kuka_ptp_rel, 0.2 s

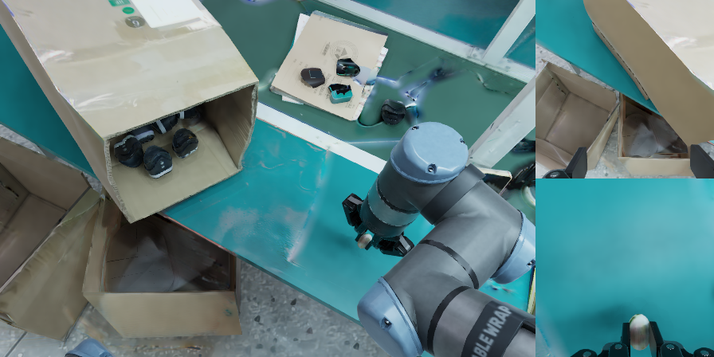R joints -54 -78 -142 -50 90 85, 332 -228 61, 1 0 -100, -76 -66 -1, 20. L joints -45 -52 -110 -86 71 42, 368 361 419, 48 2 -88, 0 -100 -2, 88. Camera 97 -16 756, 47 -5 -88, -6 -100 3

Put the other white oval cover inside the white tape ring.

R: PTP_REL {A1 -2.80, A2 5.15, A3 -4.20, A4 -1.23, A5 0.16, A6 -9.98}
R: GRIP(0.3)
